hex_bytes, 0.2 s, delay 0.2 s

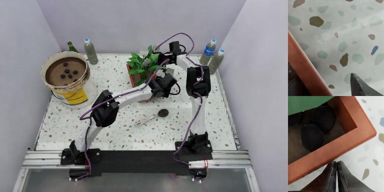R 80 872 744, -83 50 23, 23 -6 97, 0. L 128 857 545, 22 70 68, 94 2 -33, 45. Camera 951, 2 86 51, 100 -2 0

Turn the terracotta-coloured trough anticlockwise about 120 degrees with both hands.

81E80383D84A80A7E7FFF81E8038218267FF7C679B
